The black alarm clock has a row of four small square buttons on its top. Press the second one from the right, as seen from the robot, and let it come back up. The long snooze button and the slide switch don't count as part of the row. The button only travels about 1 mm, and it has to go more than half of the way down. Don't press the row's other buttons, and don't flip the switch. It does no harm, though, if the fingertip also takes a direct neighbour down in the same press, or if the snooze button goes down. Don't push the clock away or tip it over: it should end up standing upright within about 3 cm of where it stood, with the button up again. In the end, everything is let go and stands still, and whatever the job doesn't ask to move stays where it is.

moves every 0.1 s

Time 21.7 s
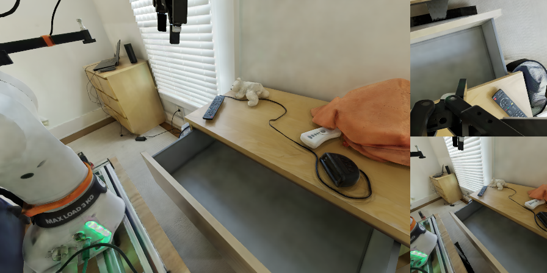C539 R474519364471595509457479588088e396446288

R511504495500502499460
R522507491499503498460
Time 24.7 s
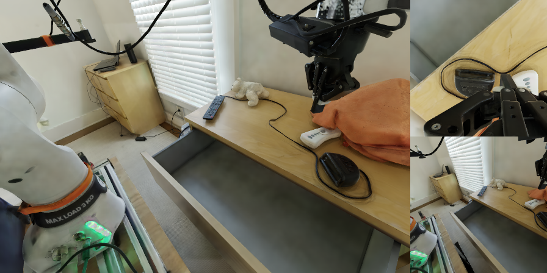C539 R556560329504600503495498600000e443450313

R545528487499506496500
R544528487499506496500
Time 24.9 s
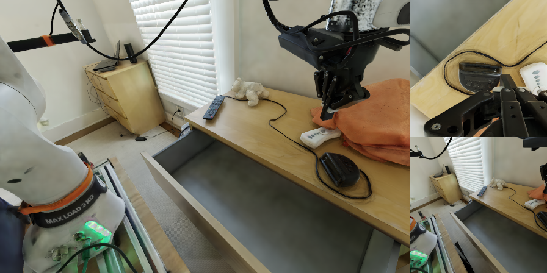C539 R562564327506600502498499600000e448452314

R544531487499506496500
R544533487499506495500
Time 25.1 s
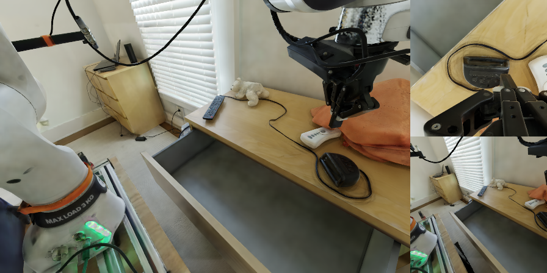C539 R567569325508600501500499600000e452455316

R540531489500506495500
R537530490500506496500
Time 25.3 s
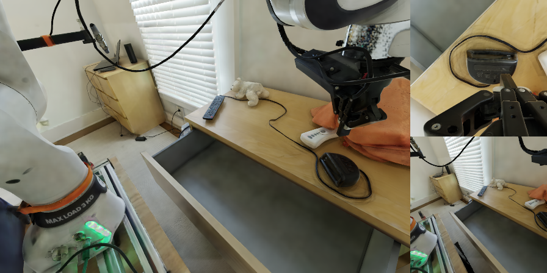C539 R571574323510600500503500600000e457458317

R533527491500506496500
R529522493500505496500
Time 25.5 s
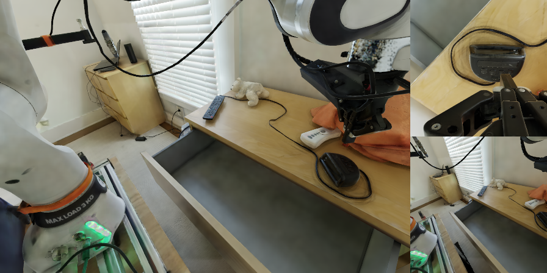C539 R575578322511599499505500600000e460460319

R525519495500504497500
R521516496500503498500
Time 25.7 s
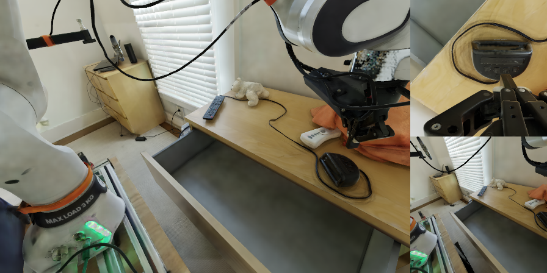C539 R577581321512599498506501600000e463463319

R519513498501503498500
R516508499501502498500
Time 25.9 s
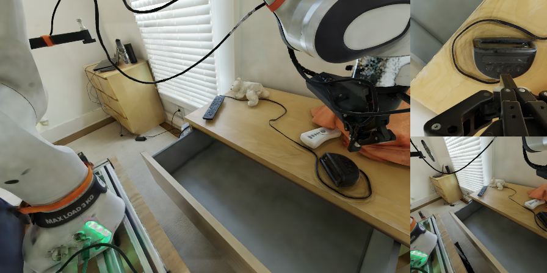C539 R579583320512599498507501600000e465464320

R514507499
R512506500
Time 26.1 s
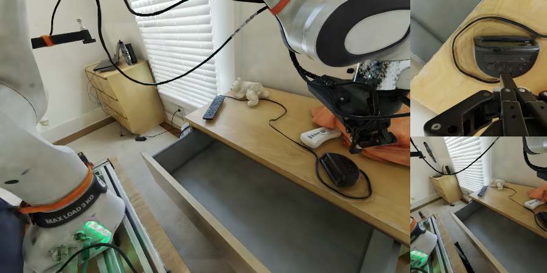C539 R579585320513599498507502600000e466465320

R512505500
R511505500
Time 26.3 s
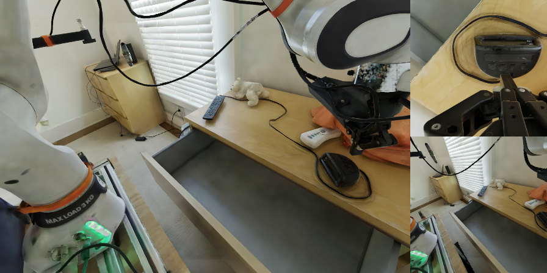C539 R580586319513599497507502600000e466466320

R511505501
R511505501
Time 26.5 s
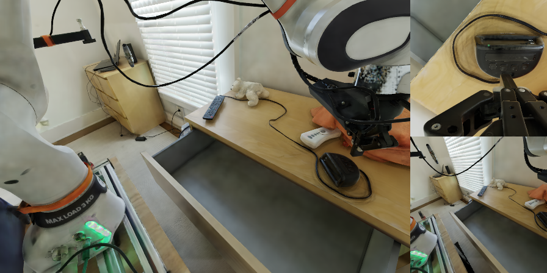C539 R580586319513599497508502600000e467466320

R510504501
R510503502
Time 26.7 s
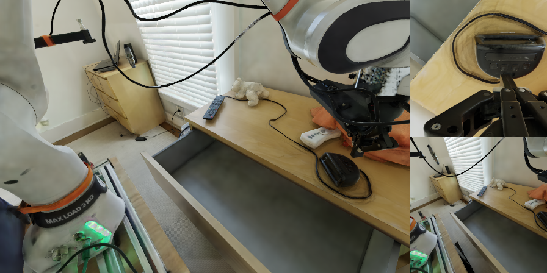C539 R581587319513599497508502600000e467467320

R509502502
R508501502
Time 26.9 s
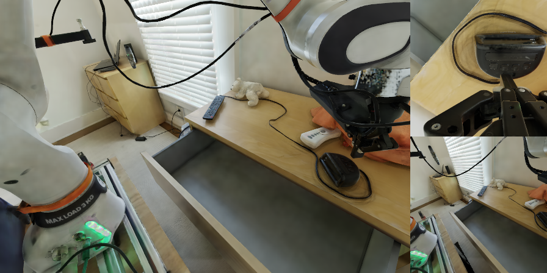C539 R581588319513599497508502600000e468467320

R508500502
R508500502
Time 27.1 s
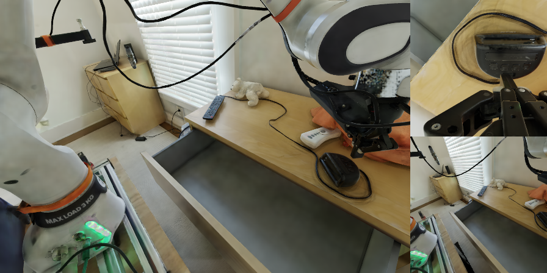C539 R581588319513599497508502600000e468467320

R508499502
R507500501
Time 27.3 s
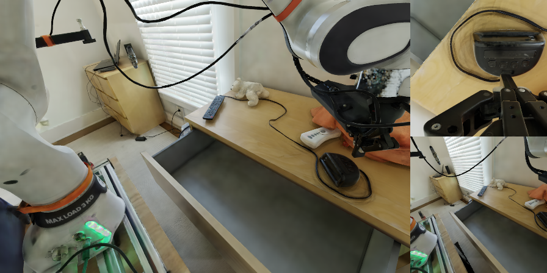C539 R582587319513599498509501600000e468467320

R504500500
R502501500
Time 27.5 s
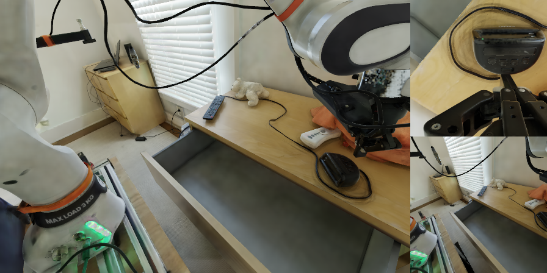C539 R583587319514599499508500600000e469468320

hold
hold
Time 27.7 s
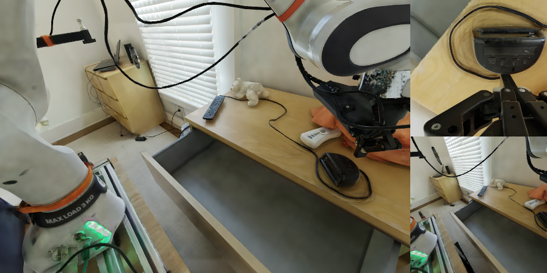C539 R583588319514599499508500600000e469468320

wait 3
R499506501
R499512503500499501500
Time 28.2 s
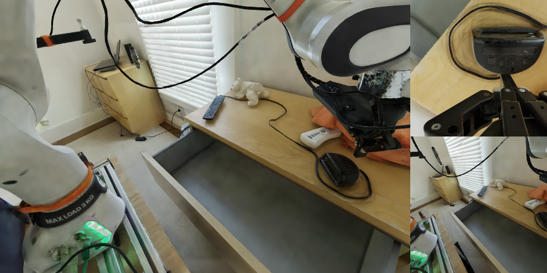C539 R583588320514599499508500600000e469468320

R499518503
R499520503499498501500
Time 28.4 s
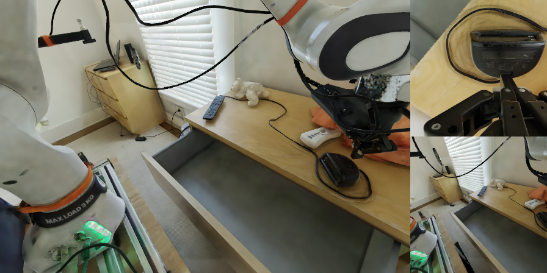C539 R583591320513599499507500600000e470469321

R500517502
R501513501
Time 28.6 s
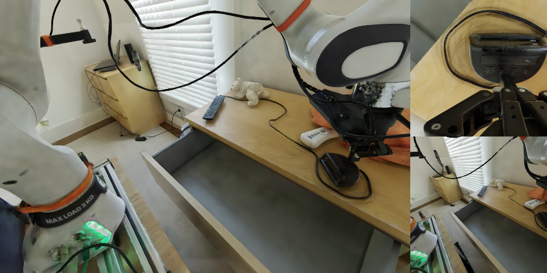C539 R582593321513599499506501600000e471470321

R502509500
R502507500
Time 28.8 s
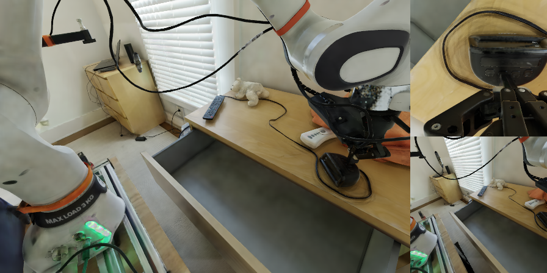C539 R582595321513599498506501600000e471471321

R501506500
R501505500
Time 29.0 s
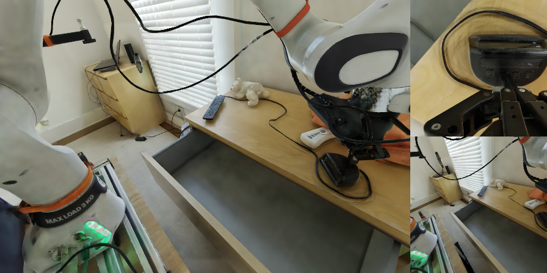C539 R583596321513599498506501600000e472472321

R501505500
R501505500
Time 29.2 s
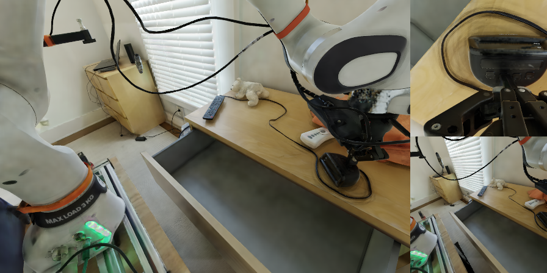C539 R583596321513599498506501600000e472472321

R501505500
R501504500
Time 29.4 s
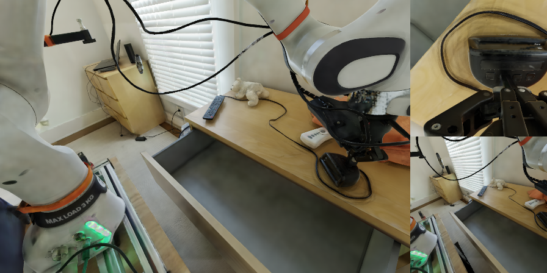C539 R583597321513599498506501600000e472472321

R501504500
R501504500
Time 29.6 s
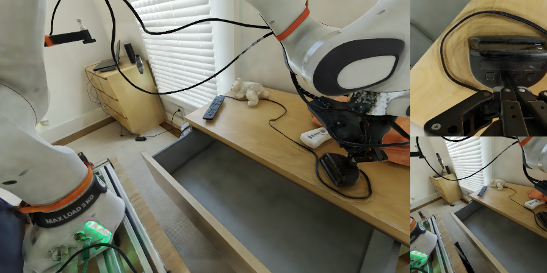C539 R583597321513599498506501600000e472472321

R501504499
R500504499
R500504499
R500504499
R500504499
R500504500
R500504500
R500504500
R500504500
R500504500
R499504500
R499504500
R499504500
R498504500
R498499500
R498494500
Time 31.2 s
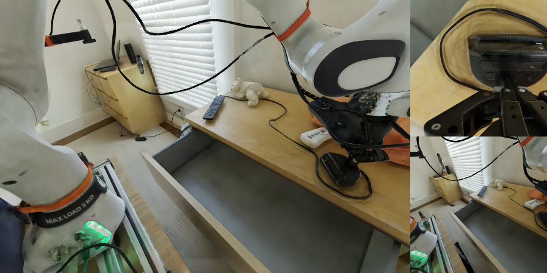C539 R583597321513599498506501600000e473473321

R498484500
R497474500
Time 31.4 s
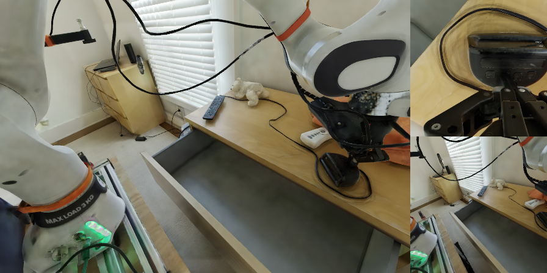C539 R584597321514599499506501600000e473473321

R494460500500500500540
R490447499500500501540
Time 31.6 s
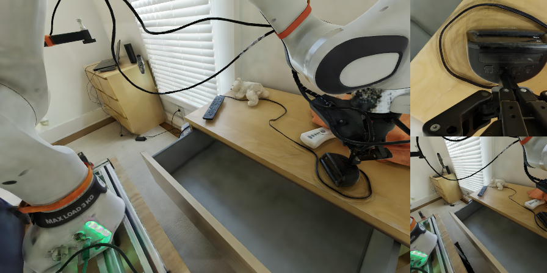C539 R585595321514599499506500600007e472472321

R484441499500500501540
R479439498499500502540
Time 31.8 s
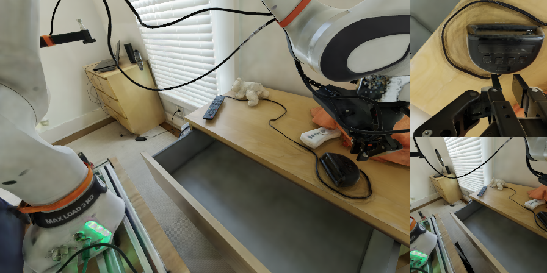C539 R585588321515599500506499600026e470469320

R475446499499500502540
R472455498499501502540
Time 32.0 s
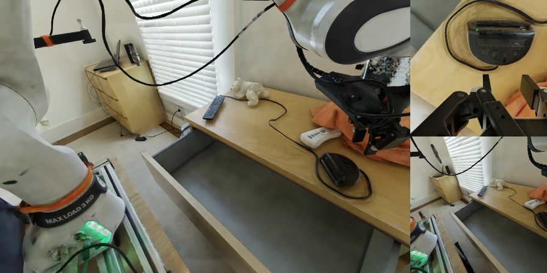C539 R584582322515599500505499600045e467466320

R472465498498501502540
R473472497498502502538
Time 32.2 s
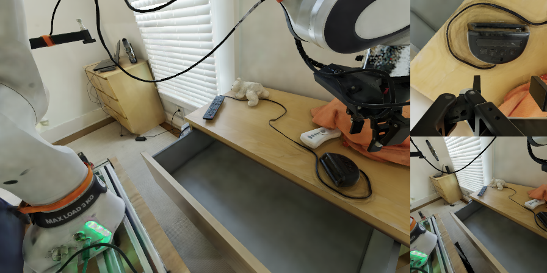C539 R583578322515599500504499600064e465464319

R476478497498502503528
R478481497498502503519
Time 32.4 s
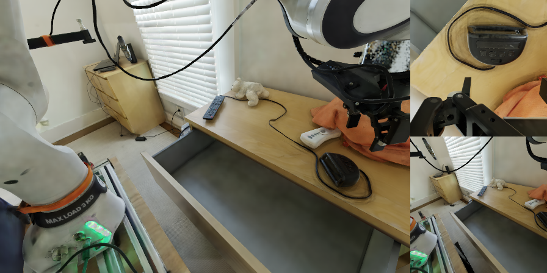C539 R581577322515599500504499600083e463463319

R481483496498502502509
R483484496498502502500
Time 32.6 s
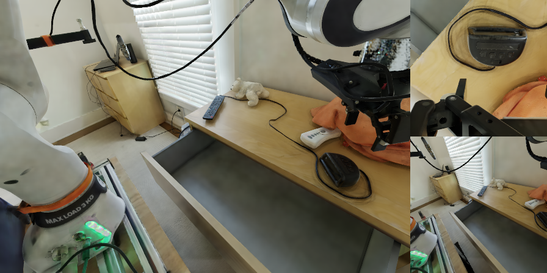C539 R581577322515599500504499600088e463462319

R484485496498502502500
R484485497499502502500
R484486497499502502500
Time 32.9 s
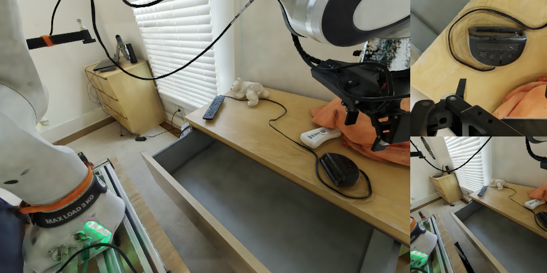C539 R581577322514599500504499600088e463462319

R484486497499502502500
R486486497
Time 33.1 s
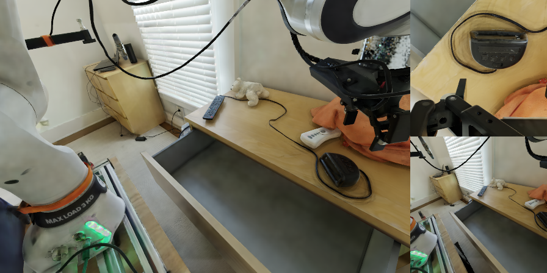C539 R579575321513599499505500600088e461461318

R490488499
R494493500
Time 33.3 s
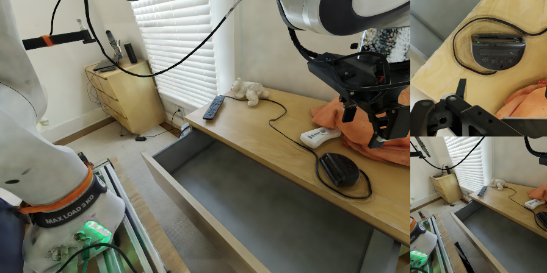C539 R577573321513599499506500600088e460460318

R498498500
R501502500
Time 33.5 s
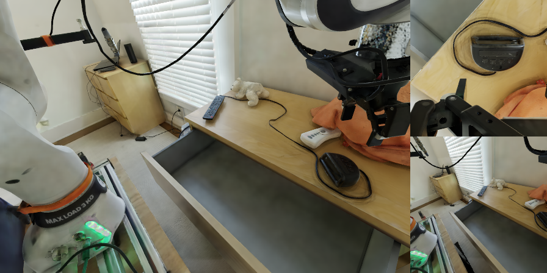C539 R576572321513599499506500600088e458459318

R503504499
R504503500
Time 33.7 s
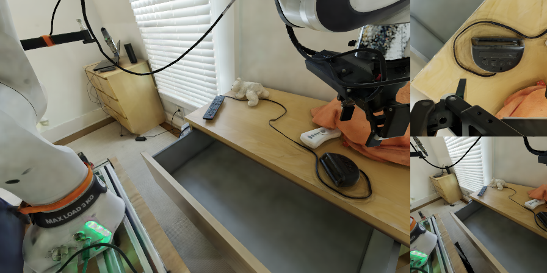C539 R576572321513599499506500600088e458459318

R505503500
R505502500
R505502500
R505502500
R505502500
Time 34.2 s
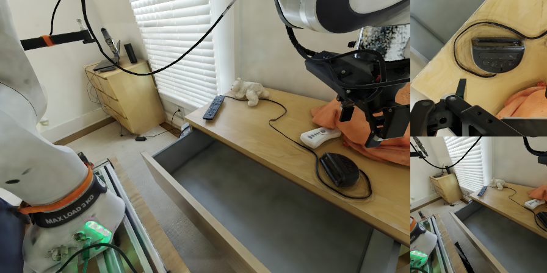C539 R576573321512599499506500600088e459459318

R505501500
R505500500
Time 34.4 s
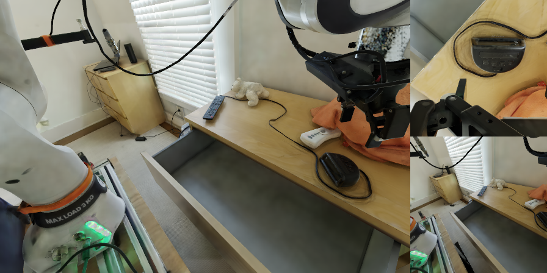C539 R576573321512599499506500600088e459459318

R504499500
R502499500
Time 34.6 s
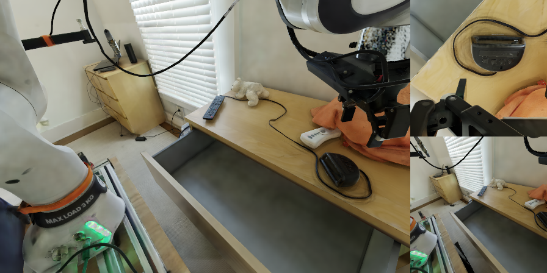C539 R577573321513599499506500600088e459459318

hold
hold
